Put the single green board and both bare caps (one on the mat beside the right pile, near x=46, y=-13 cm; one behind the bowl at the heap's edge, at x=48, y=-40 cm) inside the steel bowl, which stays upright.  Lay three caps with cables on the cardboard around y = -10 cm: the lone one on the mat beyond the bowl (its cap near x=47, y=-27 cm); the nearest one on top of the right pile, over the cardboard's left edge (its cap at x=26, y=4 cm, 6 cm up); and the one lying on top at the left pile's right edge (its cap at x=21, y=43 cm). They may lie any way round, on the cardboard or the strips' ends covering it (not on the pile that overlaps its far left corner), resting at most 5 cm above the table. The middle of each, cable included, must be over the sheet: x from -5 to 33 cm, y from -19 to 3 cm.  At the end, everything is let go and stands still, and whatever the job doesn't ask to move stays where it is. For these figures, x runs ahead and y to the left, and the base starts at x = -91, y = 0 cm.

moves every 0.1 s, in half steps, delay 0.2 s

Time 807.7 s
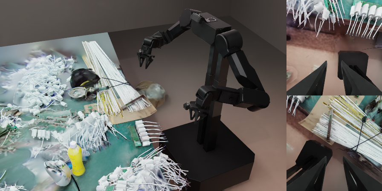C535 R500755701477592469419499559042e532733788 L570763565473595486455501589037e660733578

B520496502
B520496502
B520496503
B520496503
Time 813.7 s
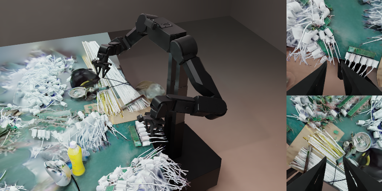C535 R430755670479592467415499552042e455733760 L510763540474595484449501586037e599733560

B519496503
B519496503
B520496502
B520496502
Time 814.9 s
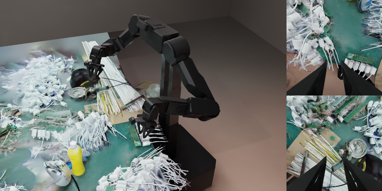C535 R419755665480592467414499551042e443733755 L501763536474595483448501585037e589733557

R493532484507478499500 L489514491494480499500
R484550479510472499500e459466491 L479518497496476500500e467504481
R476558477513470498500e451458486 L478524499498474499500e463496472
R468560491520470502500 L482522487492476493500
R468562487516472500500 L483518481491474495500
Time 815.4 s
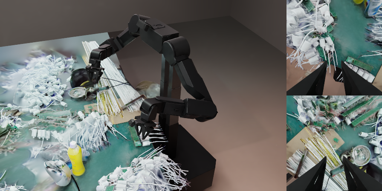C535 R421761659486593465406499533042e439731753 L499765535477595478434502575037e585735555

R476564482515470497500e459478463 L481522485493474496500
R476562473514470496500e453478453 L485524487494474494500e448470454
R472560477516468500500 L485522482492474493500e444462450
R477564475514470499500 L486518476491474492500
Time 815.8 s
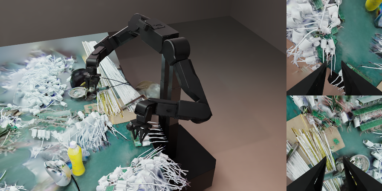C535 R417771655494596472400496508042e431726747 L495770533485594470420506560037e576733550

R482564478513472498500 L484526479492476493500
R483554486513476498500e471490454 L488532481494478494500e450494483
R482542492510484499500e475484463 L490528485496482495500
R483532497508488502500 L490528490498492496500
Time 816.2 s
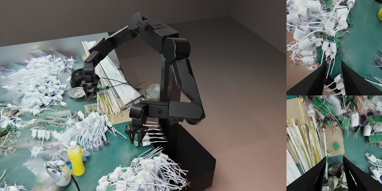C535 R415782650501598479402497482042e425725738 L493773530494592462410511542037e565729543

R491530500506490501500 L492528491
R497526498505490498500 L498526492501496498500e489498496
R493518496504492500500 L500524496503494499500e489492491
R491514495503494502500 L500512488
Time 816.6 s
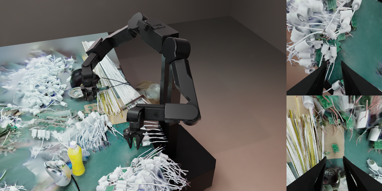C535 R414788650503599484404499472042e422723733 L491778527498592460408513537037e561729542

R495516497503494502500 L501510487
R495518497504494500500 L501514489498496499500
R495516497504494500500e489492482 L501516489
R492510498e491490488 L500514496e494498499
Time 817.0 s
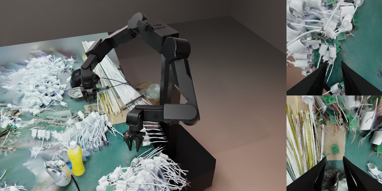C535 R414791649504599486406499467042e421724730 L491781526498591460408514536037e560729542

R491504500 L501512503e495496497
R493504501
R496504500 L498496496
R496504500
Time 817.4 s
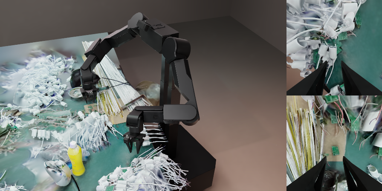C535 R414792649504599487407500464042e420723728 L491783526499592460407514535037e559729542

R496504500
R496502500
hold
hold
hold
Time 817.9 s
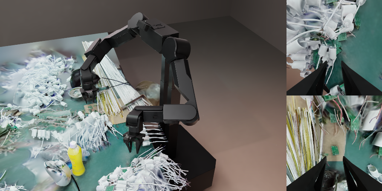C535 R413792649504599488406500465042e420723728 L491783526499592460407514535037e559729542

hold
R498512499 L502512492500494500500
R498522499 L502524488501492498500
R500528500499502497500 L504536489503492499500
R503530502 L501538494504492500500
R506532506 L504542500505494499500
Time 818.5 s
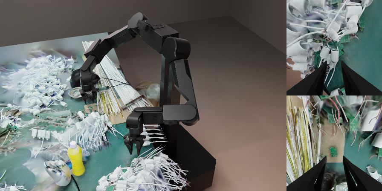C535 R412794648503599487406498465042e420723727 L492784523501591459406515532037e559729542

R511534504 L505542499
R510532503 L504538500
R510528503 L503536502
R509524505 L502532504
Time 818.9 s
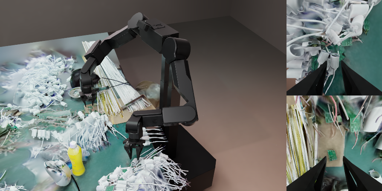C535 R412799647503599486406498465042e421725726 L491789520501591458406515529037e559733544

R510522506 L502528504
R510520506 L503526506
R509518505 L503522506
R509514505 L506522510
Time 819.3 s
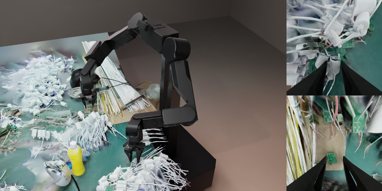C535 R412801647503599486406498465042e421726724 L491793518501591458405515529037e559735546

R509510505 L508520509
R509510505501500498495 L508518509504498498495
R509510505501500498495 L508518509504498498495
R507506504501500498490 L506516510503498499490
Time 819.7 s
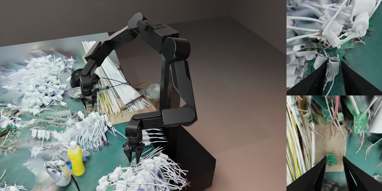C535 R412802647504599486406499465041e421726724 L491793518501591459405514529036e558736546

R503502502500500500490 L504512509503498499490
R502502501500500500490 L500506504502500501490
R502502501500500500490 L499502502502500501490
R502500501500500500490 L502502501500500500495
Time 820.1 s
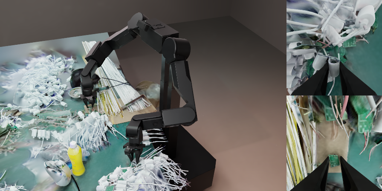C535 R413803647504599487406499465028e421727724 L492795519502591460405515529026e559737547

R502500501500500500490 L500502500500500500495
R500500500500500500495 L501502503500500500495
R500500500500500500495 L500502500500500500505
R499494502500500500495 L499496502
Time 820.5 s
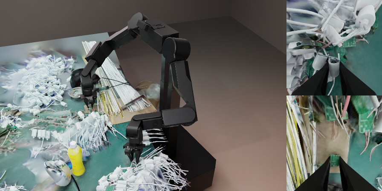C535 R413804648504599487406499465022e422727724 L492795519502592460405514529025e559737547

R499486502500500500505 L502488501
R497470505 L498470499
R495454504 L495452497
R486440508 L493430489495504502500
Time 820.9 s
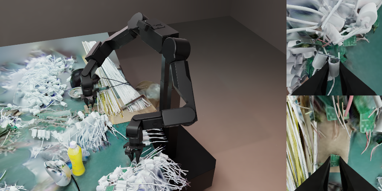C535 R413803648505599488406500465022e422727724 L492795520502592461405514528025e559737547

R478426506 L487416483493504505500
R477444501494500506500 L486440485493504505500
R483470497495500504500 L489470491494504503500
R488486500 L493486496
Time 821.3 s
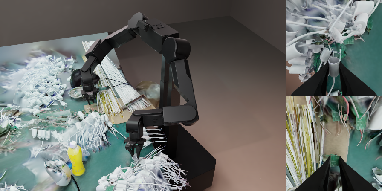C535 R415796650506599489406502465022e421724728 L493787521504593463405515527025e559731543

R488488500 L493486496
R488488500 L491486495
R488488500 L491486495
R488488500 L494488494
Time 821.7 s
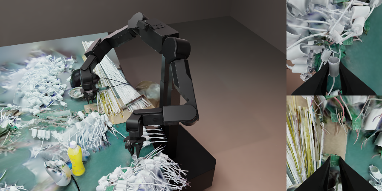C535 R414793649505599488406501465022e420723728 L493785520503593462405515528025e559730542

R491492500 L498490495
R497498501 L500496496
R500500500
hold
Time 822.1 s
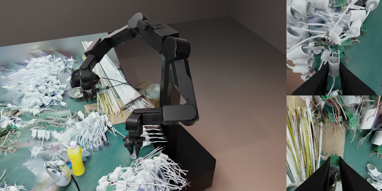C535 R412792649504599487406500465022e420722729 L492784520502592461405514528025e559729542

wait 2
R488496498503510499500 L498500512501502503500
R476490493504518498500 L495500525502506504500
R461486487505526498500 L491500552507512508500
R454486488507534499500 L493504572507514511500
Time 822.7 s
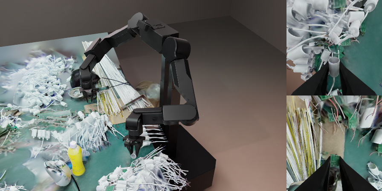C535 R412791649505599488405501469022e420722729 L491783521501592461405513529025e559729542

R472496484503520499500 L497508558508510507500
R481498489502516497500e489488482 L492502558507510508500
R475500495505524496500e487482483 L487500568507514511500
R469500501507520499500 L487506580510516510500
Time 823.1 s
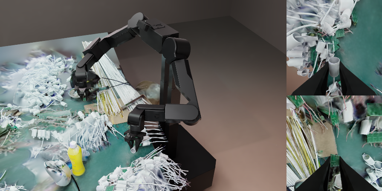C535 R405787649504599490401503487022e419721727 L490782530493593463407508537025e562731543

R476506509509522496500 L489508581510514510500
R476508514509526496500 L486504582509516512500
R476506509506522497500e491484492 L488504578510514510500
R475502511506522497500e488478493 L488504578509514508500
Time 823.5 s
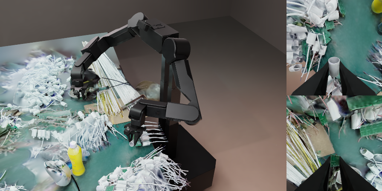C535 R399786650504600493400505504022e417718726 L488782542483593467411500546025e563734546

R466504527509524500500 L485502579508516507500
R472512533508524498500 L490508579509516505500
R475514536511524497500 L488508581510516503500
R474510534509528496500e494482503 L489506584510516503500
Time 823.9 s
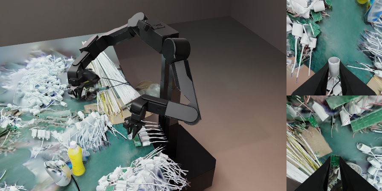C535 R394784651505600495402506520022e416715726 L485781554475593472416494554025e562738549

R474508529506524497500e491476504 L486504577510516503500
R468508539511522501500 L483502578508516502500
R472510537510526499500 L481500577506516501500
R480512535509522496500 L480500576509518500500
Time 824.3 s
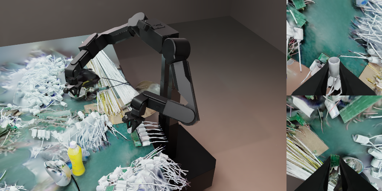C535 R391785656508600498407508535022e415712727 L484782567472594478421491561025e560741551

R479512536506526497500e495484504 L480500576507518499500
R478510538506528497500e494478506 L481498577504516500500
R476508542512522500500 L480500576506518501500
R483510538510524499500 L481502577507518499500
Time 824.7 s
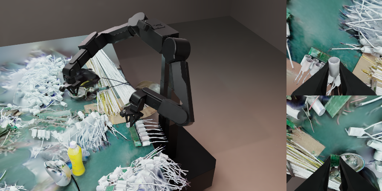C535 R387785661510599499416509553022e415710728 L481782581471594484429490569025e550743551

R486510540509526496500 L484502576507516499500
R489510540508524498500 L480500571507518499500
R488510541508524498500e496482507 L483504573507516499500
R492510542507526495500e495480509 L483508573504516500500
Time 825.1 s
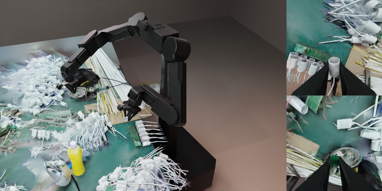C535 R383785668511599503426506567022e414708730 L478782594470595491437488577025e539744554

R486508545512520500500 L484510572505516499500
R488506541509524500500 L486518568505516496500
R493510544508526498500 L485524567504516498500
R498510540506522497500e499486511 L486524566504514498500
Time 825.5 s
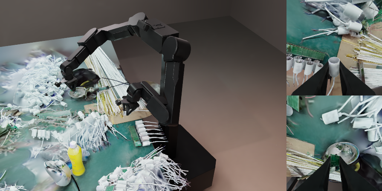C535 R382785674514599504439505579022e414705732 L475782608469595497446485583025e530747558

R499514543507526495500e500486509 L490534566506512497500
R495516553513526498500 L492546567505514496500
R493514540508522498500 L501542556507508492500e500532544
R500534532505514499500 L491540532505502496500
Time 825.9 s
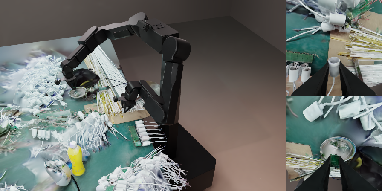C535 R381786681517598505454504589022e414703735 L472786619468595502457484589025e526752565

R506550526505510499500 L486542513
R514556524506508497500e501516489 L497546514504498493500
R507540516504506498500e498508487 L501536514504500493500
R506534510 L493526508
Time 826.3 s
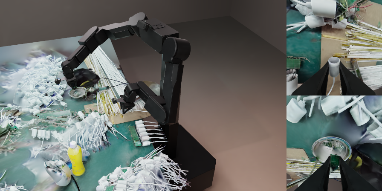C535 R381790687518598505463502593022e415704736 L469793624469595504460483590025e529756571

R503530499 L496528511
R508532498 L499528513
R514534499 L501526510503496495500
R513532501 L500522509
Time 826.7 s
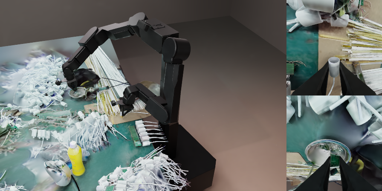C535 R381794688518598505465501594022e415705735 L468797625469595504460483590025e531758573

R512532502 L499524511
R512532500 L500524512
R513530501 L501524510
R512524500 L504518509e512512519
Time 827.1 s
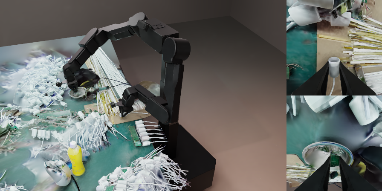C535 R381797689518598505465501594022e415707734 L467800625469595504459483590025e532759575

R510520499 L504512509e512510516
R508518498 L504510509
R510518499 L502508508
R510518499 L502508508
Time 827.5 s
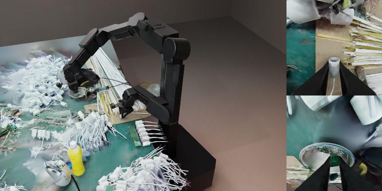C535 R382798689518598506465501594022e415707734 L467802625470595504459483590025e533760576

R510518499 L504508509
R507514499 L505508507
R504506500 L504508505
R501502503 L502506501
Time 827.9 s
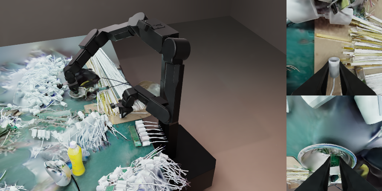C535 R383800688519598506465501594022e415708733 L467802626470595505459483589025e533760577

L503506499
L504506500
L503506499
L503506499
L503506499
L503506499
L503506499
L503506499
L503506499
R500502500500500500517 L503506499498500499514
R500500500500500500517 L503506499498500499513
R500500500500500500511 L503502499500500500509
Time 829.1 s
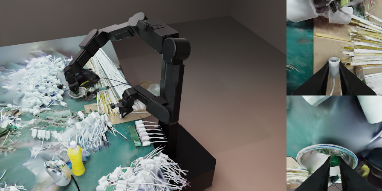C535 R383800688519598507464501593024e415708733 L467802626471595505458482589027e533761577

hold
hold
hold
R497488498 L504484500
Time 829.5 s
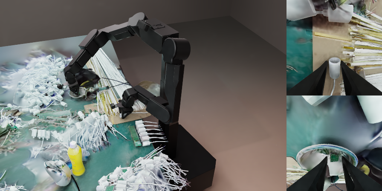C535 R383800688519598507464501593037e415708733 L467803626471596505459483589037e533761577

R494476499 L509468500
R489448491499498502500 L506438497495510504500
R479420484497494505500 L502414488490520506500
R479428465491482508500 L487418483484530507500
R488450452485472510500 L485440487484534504500
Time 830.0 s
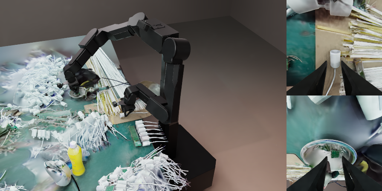C535 R383795688521598507464500593037e415707734 L471797627475597504460486590037e530758575

R502474448486468508500 L488460489481536501500
R504484449486468508500 L487464483480536503500
R499486444485470510500 L481464480480536502500
R501486441485470510500 L486468485481534501500e419420472
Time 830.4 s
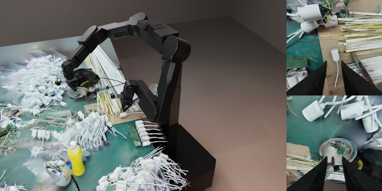C535 R382788680515599502448506585037e414702734 L470787625475597499482497598037e514747566

R504486436486468508500 L489472487479536500500e424422480
R504488436485466510500 L481466489480538502500
R501488438485468510500 L484470496482536499500
R501488441486470508500 L487474499482534499500e441432499
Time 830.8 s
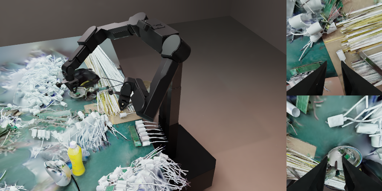C535 R382787670509599495430510571037e413702732 L467783621475596490505512599037e500732560

R498490439486470508500 L480472498483536502500e437424501
R495490440487470511500 L475468495483538502500
R490492446487472511500 L481474494482536499500
R490492448488472509500 L481478496482534499500
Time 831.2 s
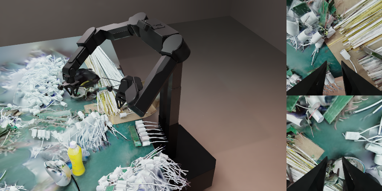C535 R384786658506599486415513551037e412703728 L465779619474595484529524593037e490720559

R486494448488474509500 L479480497482534499500e448426514
R487494446488472509500 L474482492481534501500e447420516
R484494447487472511500 L467476490479538504500
R484494447487474511500 L475486491480534498500
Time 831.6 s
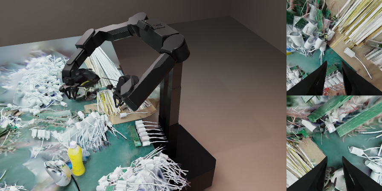C535 R385785648505597477405512529037e411704722 L462777618473594479551533579037e483710560

R484498452490474510500 L475492488480532498500
R486500453488472509500 L466488487480532503500
R485510457488474509500 L465492485478532502500
R485516466490476510500 L467498486479532500500
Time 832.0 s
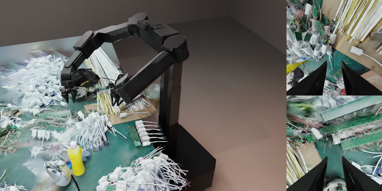C535 R385786637506595469401508506037e410704715 L458775617468591474570541558037e478700562

R487512483496488507500 L476498489487518499500
R487508490497494505500 L480504486493508501500e508504491
R489506491495492504500 L483510490495506501500e515518486
R491510492498492503500 L482514487498500503500
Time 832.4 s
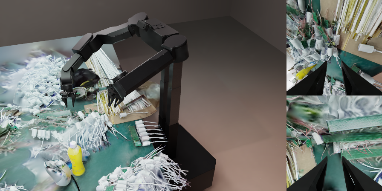C535 R384789632507593464400504492037e410705708 L453776615464589471579546542037e474693564

R493508489498492503500 L486512485497502501500
R493506492498494503500 L484506484
R492506493498496503500e502508492 L486506485496502502500e517516482
R494506494498494503500 L487508486e520522481
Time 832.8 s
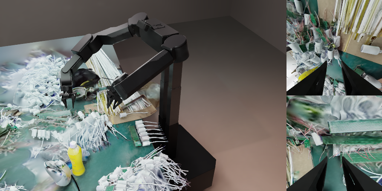C535 R384791631508592461401502485037e410706706 L451779615463588470581546536037e476696563

R495504488495496501500 L492512486500498500500
R497502489 L491504488
R497502494 L492496491
R496500495 L494494494e508502491
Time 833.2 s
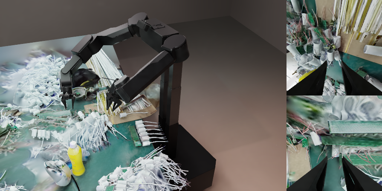C535 R383792630508591460402500481037e410706704 L450781613463588470582547534037e478700561

R498500496 L494494494e508502491
R499500495 L495496493
R499498495 L496496491
R499498495 L495496493
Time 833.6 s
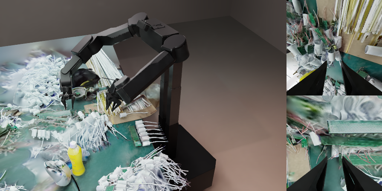C535 R383793630508591460402500481037e410706704 L449781613462587470582547533037e478701561

R498498496 L498498496
hold
hold
hold
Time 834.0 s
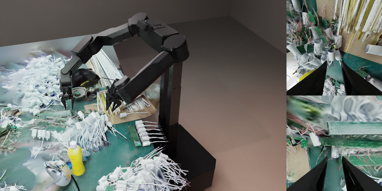C535 R383792629508591460402500481037e410707704 L449781613462587469582547533037e479701561

hold
R500502500498500503500 L494502499
R500504500497500505500 L491504500
R507506504496500507500 L486510497
R506506506493500512500 L485514498500498500500
R507506511490500513500 L485516498e507524499
R505508515491502516500 L486518501e510528499
